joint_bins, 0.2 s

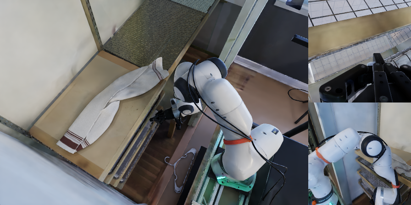R joints -25 60 -9 -121 116 111 -148, 488 -119 -314, 74 49 -47, -28 85 44, 0. Camera 247 318 920, 20 -40 -89, -89 -45 0

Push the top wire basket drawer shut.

129 131 128 133 129 129 130 0
